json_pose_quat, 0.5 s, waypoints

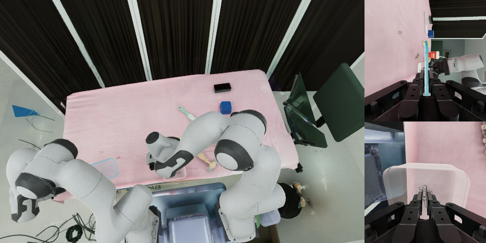R 233 65 44, -22 -19 -96, 97 2 -22, 7. L 235 513 113, 30 -94 -16, 5 -15 99, 6. Camera -114 18 1243, 48 -3 -88, -11 -99 -2
{"right": {"position": [0.233, 0.065, 0.044], "rotation": [0.011, -0.685, -0.714, 0.146], "gripper": 0.007}, "left": {"position": [0.235, 0.513, 0.113], "rotation": [0.639, 0.753, 0.118, 0.098], "gripper": 0.006}}

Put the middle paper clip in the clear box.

{"right": {"position": [0.233, 0.057, 0.042], "rotation": [-0.001, -0.687, -0.713, 0.140], "gripper": 0.018}, "left": {"position": [0.235, 0.513, 0.114], "rotation": [0.642, 0.752, 0.114, 0.099], "gripper": 0.000}}
